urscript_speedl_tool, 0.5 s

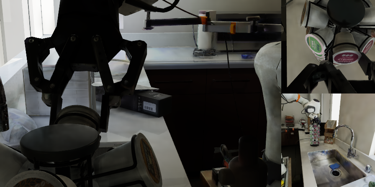R -65 141 386, -4 83 -56, -100 -2 4, 49. Camera 463, 0 27 96, 100 0 0

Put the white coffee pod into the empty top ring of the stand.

speedl(in_tool([0.000, 0.001, 0.000, 0.00, 0.00, 0.00]), a=5)
rq_move(229)
